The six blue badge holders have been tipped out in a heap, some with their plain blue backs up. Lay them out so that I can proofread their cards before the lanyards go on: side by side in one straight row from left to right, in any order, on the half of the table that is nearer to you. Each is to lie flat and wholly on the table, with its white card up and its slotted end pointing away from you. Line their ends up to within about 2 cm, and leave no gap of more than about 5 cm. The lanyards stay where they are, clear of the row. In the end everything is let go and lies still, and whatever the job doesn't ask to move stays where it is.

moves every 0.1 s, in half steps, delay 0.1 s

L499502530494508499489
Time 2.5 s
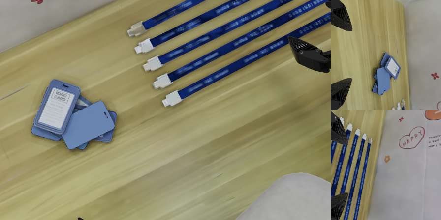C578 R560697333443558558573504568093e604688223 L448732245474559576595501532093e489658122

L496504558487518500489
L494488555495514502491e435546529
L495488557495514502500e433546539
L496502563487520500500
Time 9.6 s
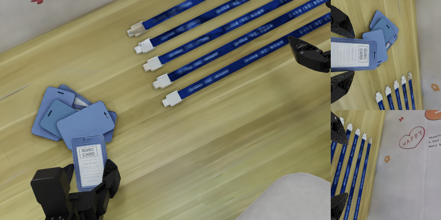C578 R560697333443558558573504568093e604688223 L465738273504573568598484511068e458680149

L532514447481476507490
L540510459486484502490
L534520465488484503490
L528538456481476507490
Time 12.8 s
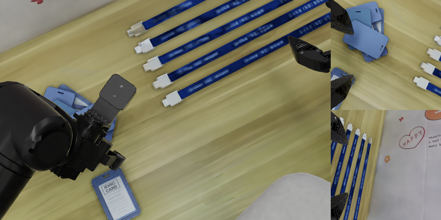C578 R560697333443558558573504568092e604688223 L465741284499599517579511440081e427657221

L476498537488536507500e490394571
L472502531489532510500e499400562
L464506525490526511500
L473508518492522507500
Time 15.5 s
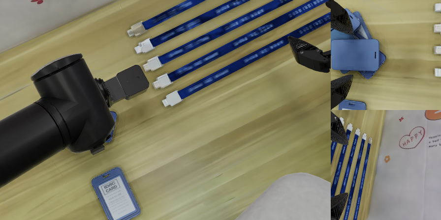C578 R560697333443558558573504568092e604688223 L458752294491600504546507412081e433636241

L502512496
L503506499500500500481
L503504499500500500481
L503502499500500500485
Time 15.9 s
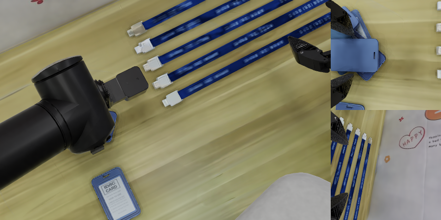C578 R560697333443558558573504568092e604688223 L458753294491600504546508412073e433638241

L505502498500500500493
L504502497500500500494
L504502497500500500494
L505486498500500500488
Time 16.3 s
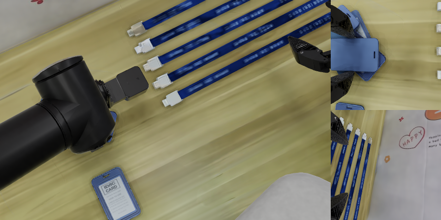C578 R560697333443558558573504568092e604688223 L458753294490599504547508412068e433638241

L505470498
L503450504
L502438505
L502460505
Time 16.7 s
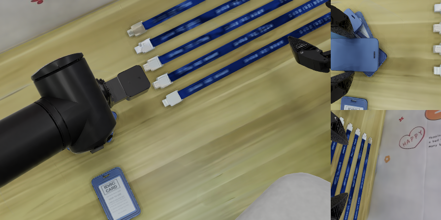C578 R560697333443558558573504568092e604688223 L459747292490599503547507412068e432635241

L501484507
L499496502
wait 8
R489506490492500507495 L507486499496494489490
R477514478485500517495 L514474498494486480490
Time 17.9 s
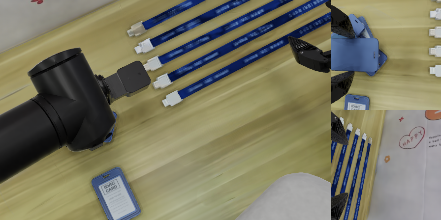C578 R559698332442558558573506568092e603688223 L460744293492600503547506412068e431633241

R472514475483500521500 L518472504495480473490
R475516474481502522500 L525478503492478470490
R474514476481502522500 L525482503492478470490
R474514476483502521500e489502495 L527486500492478470490
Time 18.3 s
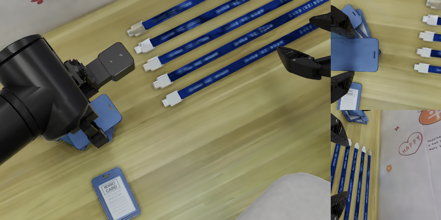C578 R554701326434556550571525565088e599689222 L465738292512599498558491419068e427631237

R474514476483500521500e492500494 L528486498491478469490
R480520473480502519500 L529486499491478469490
R475518474481502522500 L529488500492476470490
R475516477482502520500 L529490499492476470490
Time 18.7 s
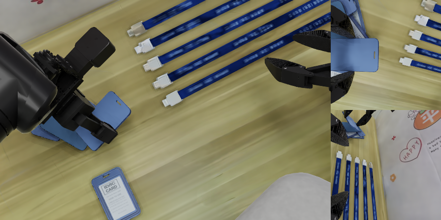C578 R548704321427552544567542561088e597689221 L471735292532594495565474429068e424633234

R484522474480502519500 L528490498491478469490
R479520474482500520500 L529488499491478469490
R482522473480502519500 L527490500490478471490
R479520474480502519500 L529490499491478469490
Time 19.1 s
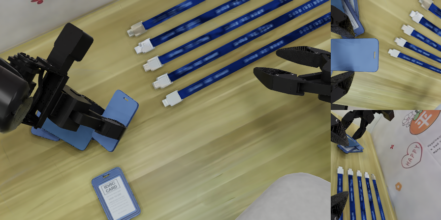C578 R542707316418544537558561554088e598689219 L479731291556583496567452444068e422637229

R481522475480502519500 L529490499491476469490
R477520474482502520500 L529490496491476469490
R478522472480502519500 L528490498491478469490
R477524469479500521500 L528490498490478471490
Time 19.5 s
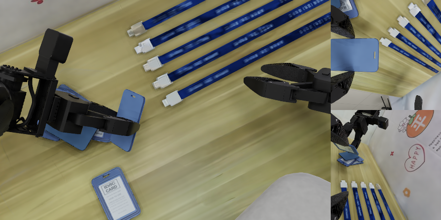C578 R536710310413537532548576544088e600688216 L485728291574567502562433458068e421642225

R475520473481500522500 L528492498490478471490e501540470
R474520470480500519500 L528492498492478470490e502544468
R474520472480500519500 L532490498491476467490
R474520472479500521500 L529492499491478469490
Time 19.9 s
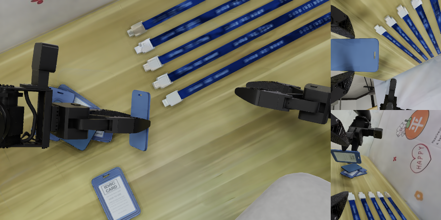C578 R531713305408527528535588533088e601687214 L492725291586549511550418472068e421650219

R472520471479502521500e511494487 L529494499490478471490
R472520471480502519500e511492487 L531494500490478471490
R472522466480498519500 L529496499490478471490
R470518470482498520500 L529498500491478469490
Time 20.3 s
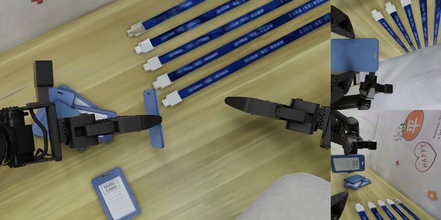C578 R525716300405516525522596520088e602686212 L499722292593530522533407485068e422656214

R468512474481500522500 L528500502491478469490
R465508476481502522500e507498499 L532498502488478470490
R465508476482500518500e512496499 L534498503488480470490
R469514472485498513500 L530500503491482473490
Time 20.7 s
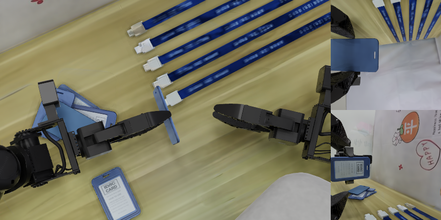C578 R519718295403504524506600507088e601686211 L505720293593510536513401495068e425663209

R479508483489500508500 L521502503493486481490
R484502488496500505500 L518504504497494492490
R486502491e530492503 L519502507500498496490
R486502491e539490506 L518502509
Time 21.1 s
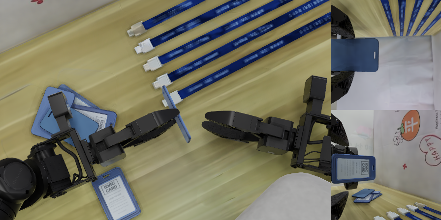C578 R515719292403501524501600502088e601685211 L509719294590502543502400499068e428668206

R489508481 L515504505
R490504489497498501500 L512502503498498499490
R492502494e525494508 L512504503e512512494
R491500496e535490510 L513502502e511512496
